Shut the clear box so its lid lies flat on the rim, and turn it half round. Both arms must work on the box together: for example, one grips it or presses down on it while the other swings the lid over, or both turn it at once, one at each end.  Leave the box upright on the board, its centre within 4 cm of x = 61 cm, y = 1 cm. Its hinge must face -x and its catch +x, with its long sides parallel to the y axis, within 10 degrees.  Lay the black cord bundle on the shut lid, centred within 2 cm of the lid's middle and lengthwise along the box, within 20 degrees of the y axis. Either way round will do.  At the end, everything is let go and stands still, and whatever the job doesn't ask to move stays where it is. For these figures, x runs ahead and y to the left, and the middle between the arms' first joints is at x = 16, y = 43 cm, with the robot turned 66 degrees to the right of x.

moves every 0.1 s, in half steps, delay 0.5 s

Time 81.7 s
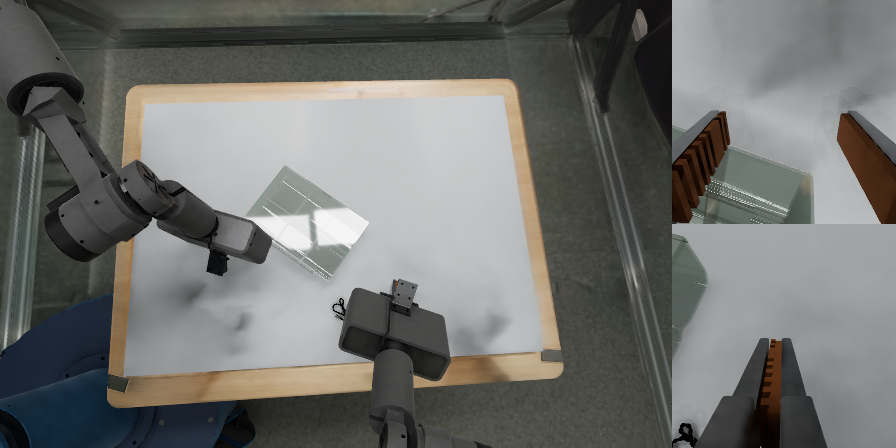C577 R531659262519579559595499470000 L468671277515599495407516533053

R507492481 L524502488502508501500
R507492481 L523502489502508501500
R508492484500502500500 L522502489499508502500
R506494488 L516502490499506502500
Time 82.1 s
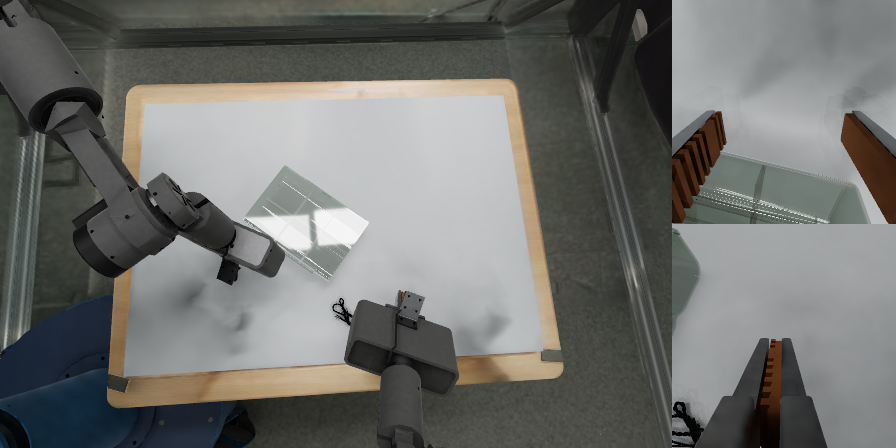C577 R532657258519579558595500469000 L472671274513599495410514542056

R504494488 L513502491
R504494488 L514502494502504501500
R505496489 L514502494
R505496491 L513502493500504500500
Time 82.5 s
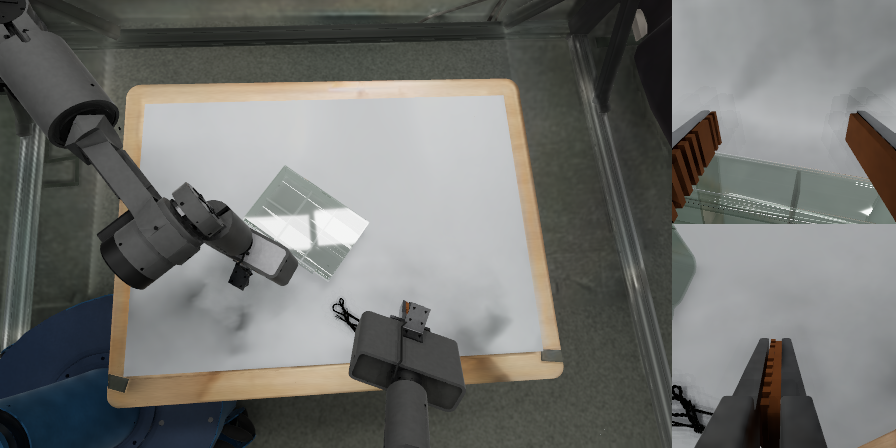C577 R534655254519579558595500468000 L477672272511599494413512548057

R505496491498502499500 L512500495
R505496491 L511500497502502501500
R502496492 L509502496
R501498494 L509502496499504502500
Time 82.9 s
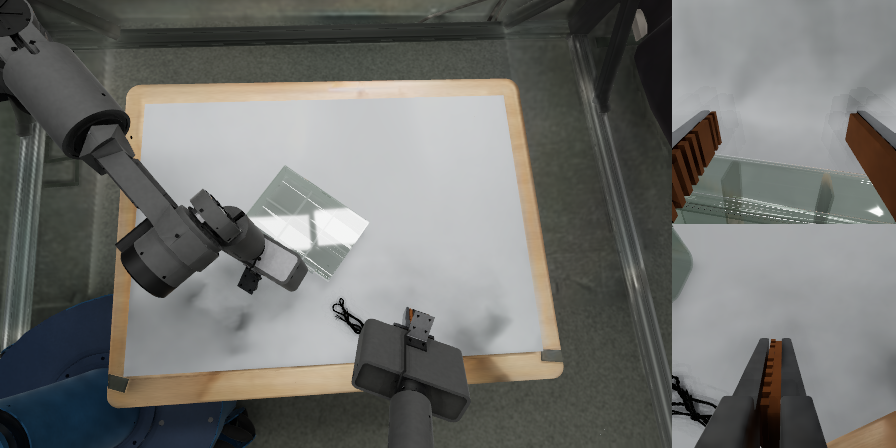C577 R535654251520579558595500468000 L480672270510599494414512550057

R503498495 L509500496
R503498495 L506500496
R503498495 L506500496
R502498496 L506500496500502500500
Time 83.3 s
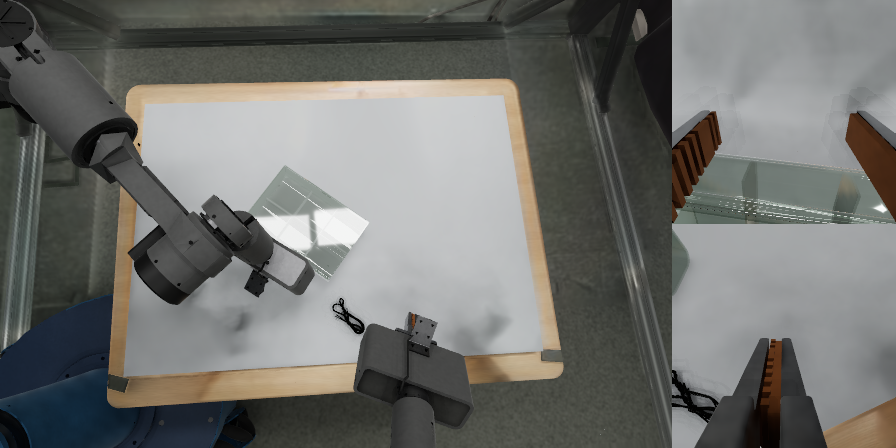C577 R535653250520579557595500467000 L483672269510599495415511552057

R502498496 L504502497
R502498496 L504500497
L505500498500502500500
R502498496 L505502498
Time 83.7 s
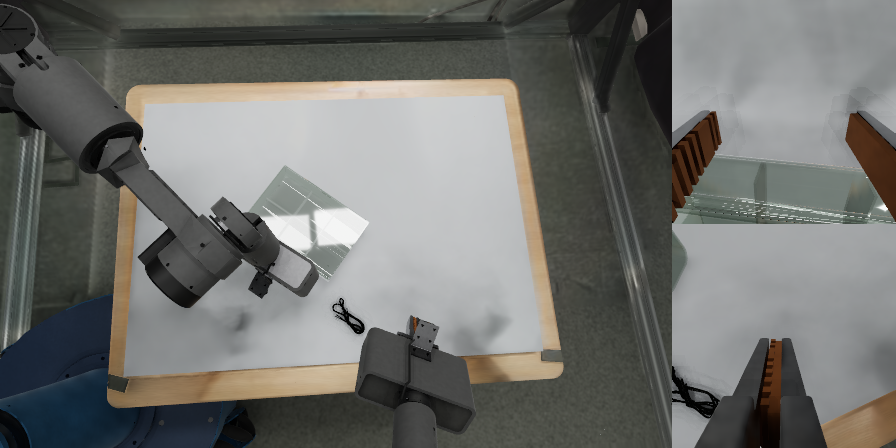C577 R535653249520579557594500467000 L484673269509599494416511554057

R502498496 L504500497
R502498496 L504500497
L504500497502502501500
R502498496 L504500497
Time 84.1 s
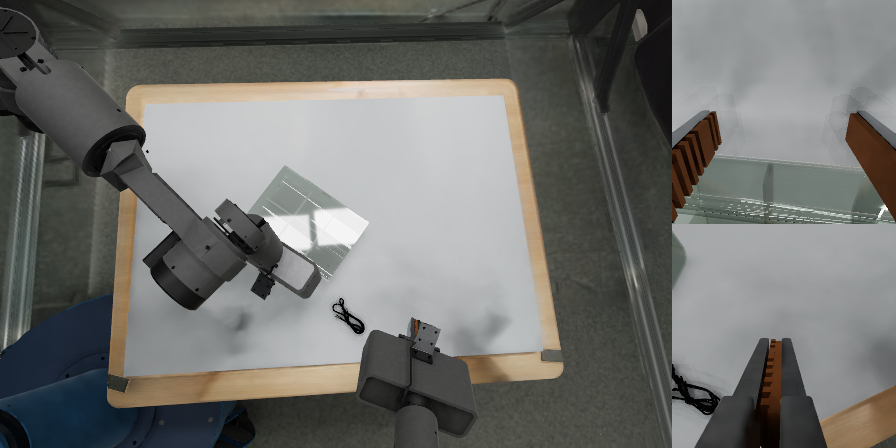C577 R536653248520579557594500467000 L485673268509599494417511555057

R502498496 L505500498
R502498496 L505500498
L504500497500502500500
hold
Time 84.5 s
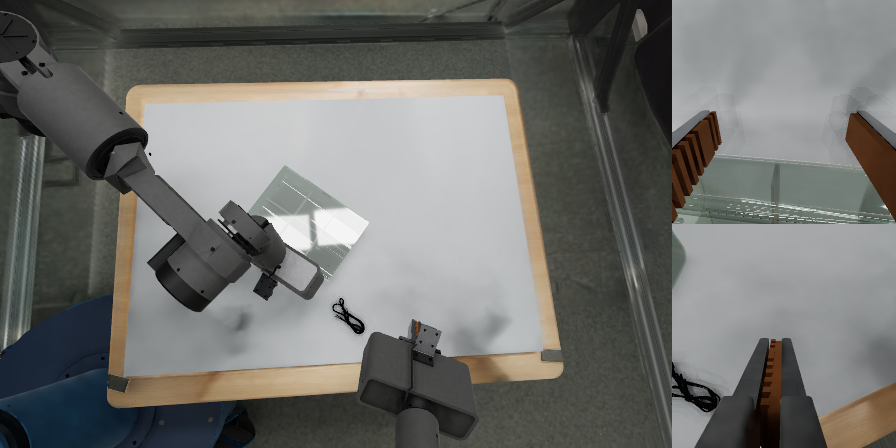C577 R536652247520579557594500467000 L486673268509599495417510555057

hold
hold
hold
hold
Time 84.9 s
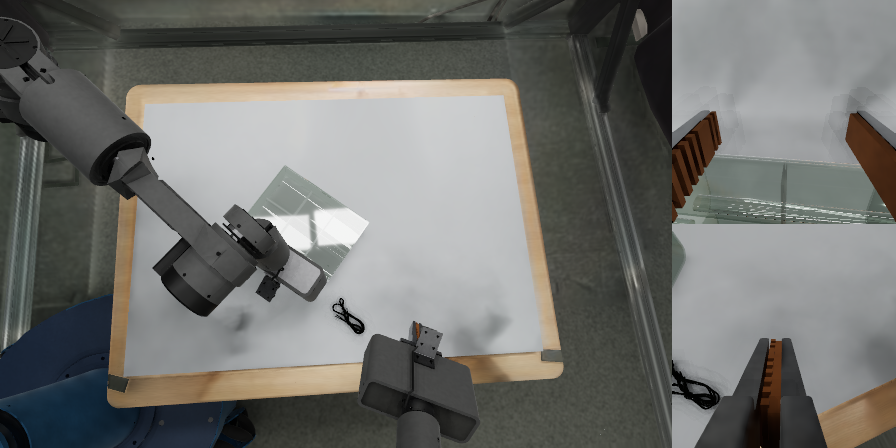C577 R536652247520579557594500467000 L487673268509600495418510556057

R504496493499500502507 L509500509
R505494485499502502507 L516500517498498499500
R505494485500502500510 L520498519498494499500
R505494487500500500509 L520498517499492497500
R505494487 L521500520499490497500
R505494487 L520500519499490497500
R505496487 L520500519497490496500
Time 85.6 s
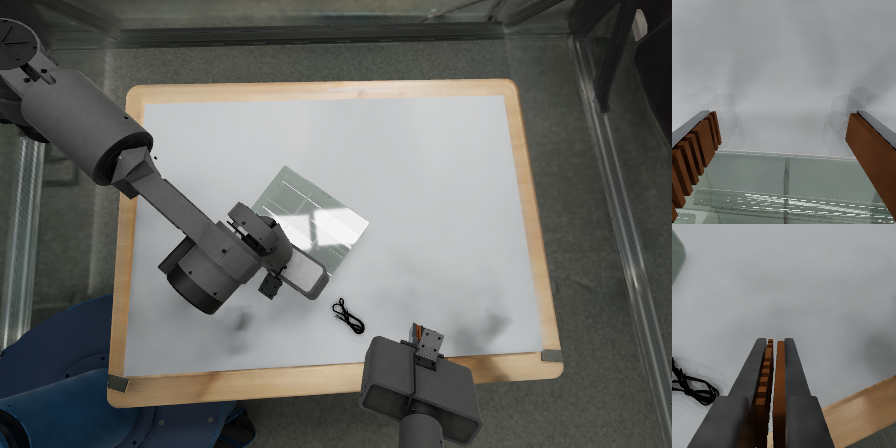C577 R536652246520580557594500467002 L488673269509599495418510556057

R505498491 L512500511
R504496493497502501509 L512500513498496499500
R503496490497502501509 L516500517499492497500
R504494488 L519500521499490497500
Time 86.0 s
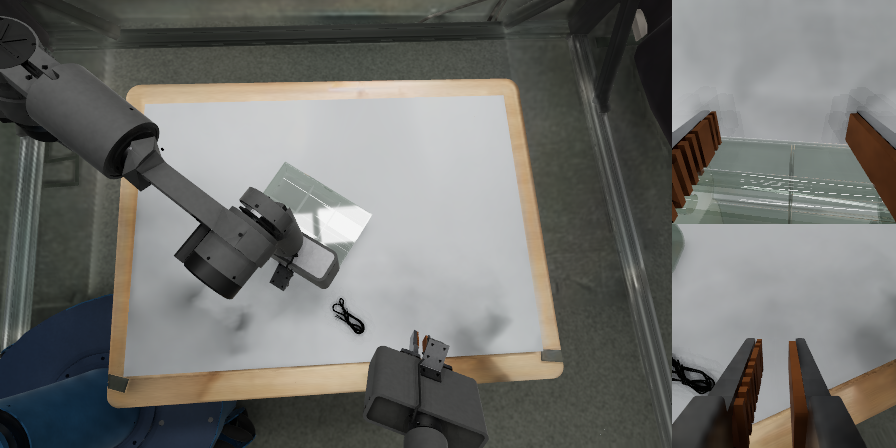C577 R537650242520580557594500467012 L493673273511599494414512550057

R505494487 L519500521499490497500
R505494487 L520500519499490497500
R503496490 L513500514499494497500
R505496491500500500508 L512500515499494497500
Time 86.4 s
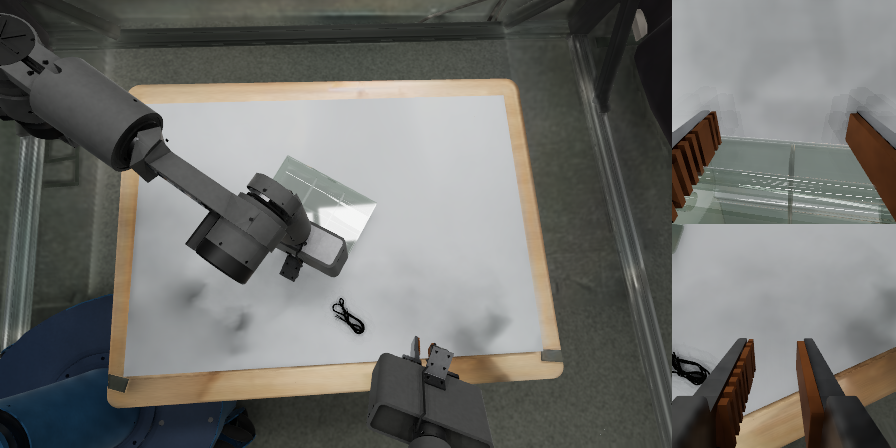C577 R538649240520580556594500466019 L496673276512599493413514546057

R505496489500500500508 L517500520499490497500
R504496488 L516500522499490497500
R504496488 L516500522499490497500
R505494487 L517500520497490496500
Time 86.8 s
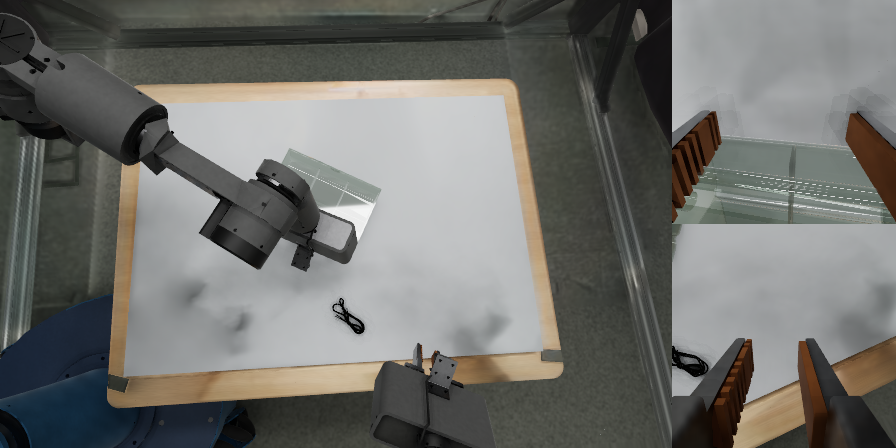C577 R539648238520580556594500466020 L500673280515599493410516540057

R503496490 L512500515499494497500
R505496491500502500509 L511500517499492497500
R504494488500502500509 L513500522499490497500
R504494488 L515500523499490497500
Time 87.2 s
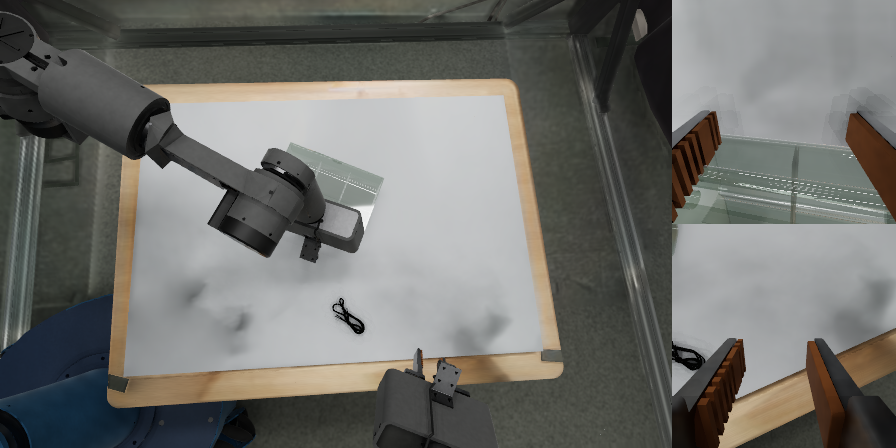C577 R540647236520580556594500466028 L503673284517598494408518534057

R504496488 L515500523499490497500
R505496487 L515498523500492496500
R505496491 L510500516499494497500
R505496491497502501508 L509500518499492497500
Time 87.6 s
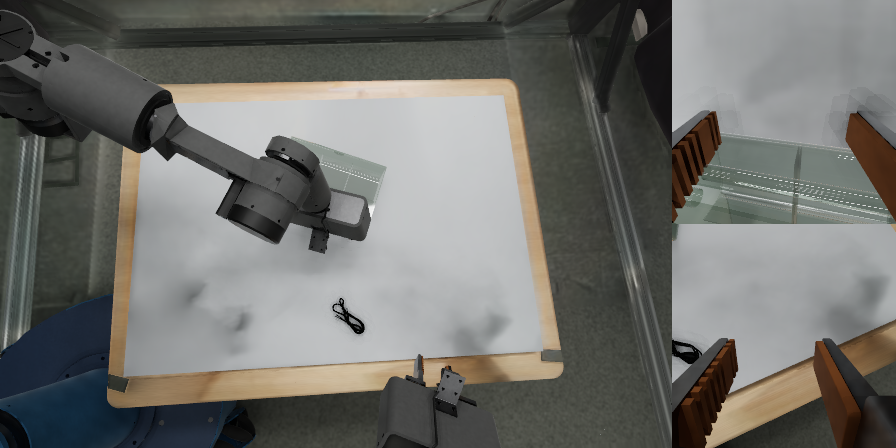C577 R541646233521580556594500466037 L506673289520598494406521527057

R504496488497500501508 L511500522499490497500
R504494488 L514500525499490497500
R505494487 L512500524500490496500
R505494487 L512500524500492496500
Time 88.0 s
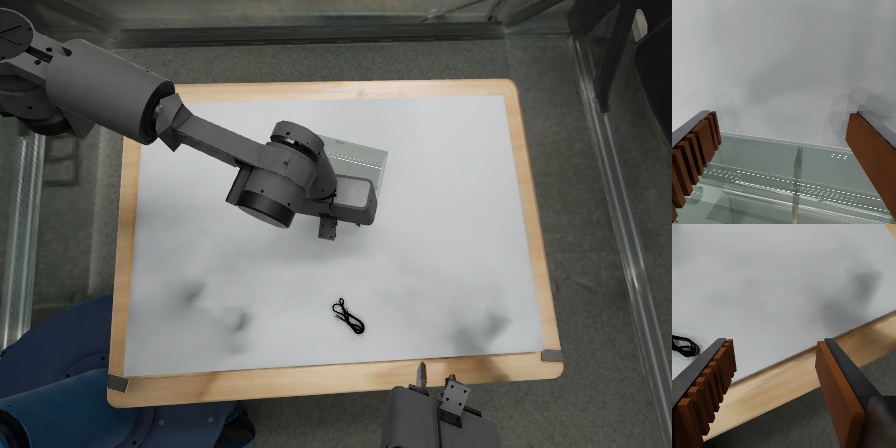C577 R541645231521580556594500465037 L509673293523597495405523521057

R505496491 L508500520501494498500
R502496492500502500509 L506500519500492500500
R504496488500502500509 L508500524499492497500
R505496487 L510500525500490496500
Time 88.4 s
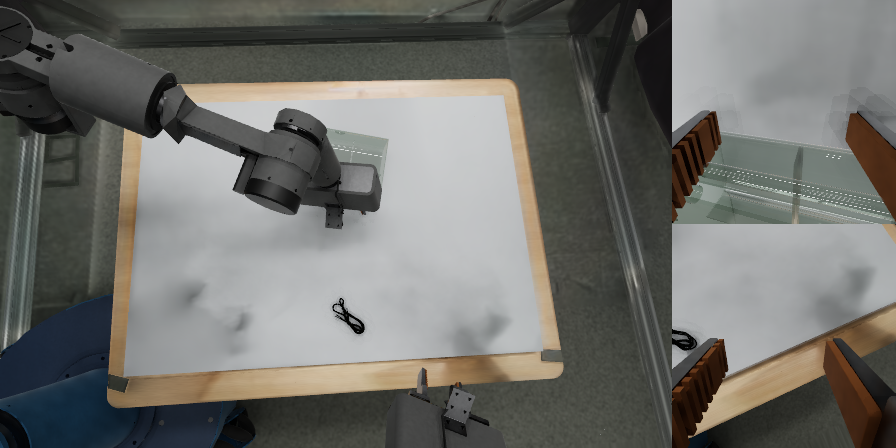C577 R542644229520581555594500465044 L512673298525597496404526514057

R504494488 L509500527500490496500
R504494488 L510500525499490497500
R505496491 L508500520501494498500
R505496487499502502509 L505500516501494498500
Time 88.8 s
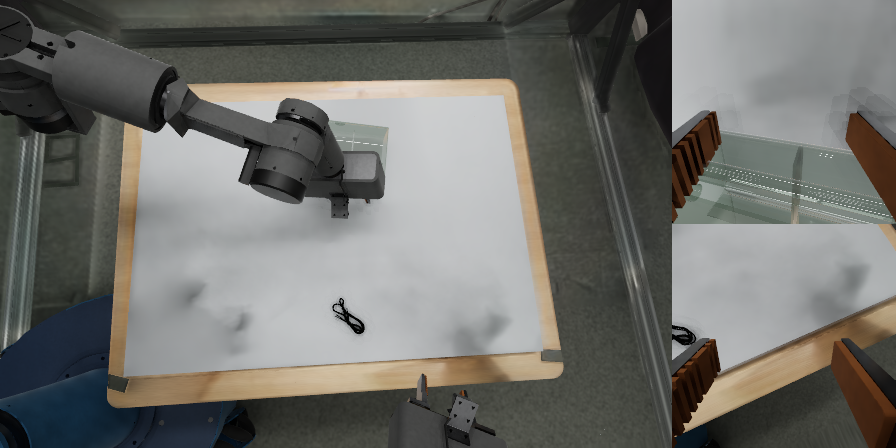C577 R543643226521581555593500464053 L514673303528596498404528508057

R505492482499502502509 L506500523499490497500
R507492481 L507500526499490497500
R505494487 L505500521501494498500
R505494485498500499506 L502494501
